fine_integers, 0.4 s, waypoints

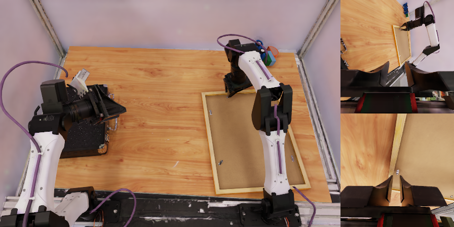R 482 -211 43, 11 -20 -98, -96 -27 -5, 22. L 256 196 253, 59 -69 -43, -14 -61 78, 51. Camera -171 12 950, 51 3 -86, 2 -100 -2
48167,-21130,4343,24164,-18343,3109,2226,25560,19640,25290,20953,1956,7649,5065

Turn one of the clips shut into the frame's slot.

47714,-21146,4268,23666,-18950,2889,2202,25560,19641,25288,20953,1956,7649,5072
